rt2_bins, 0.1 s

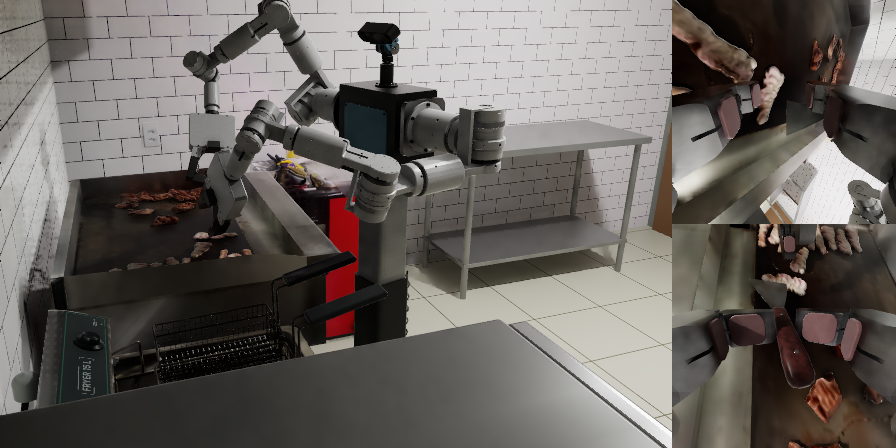R 479 -290 461, 31 57 -76, 92 -38 10, 0. L 574 -118 439, -6 -74 -67, -6 -67 74, 81. Base. Camera 1295 1545 1069, -54 -77 -34, -81 58 0

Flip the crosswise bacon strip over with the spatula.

0 122 130 124 131 125 122 255 129 126 124 128 128 126 54 128 128 128
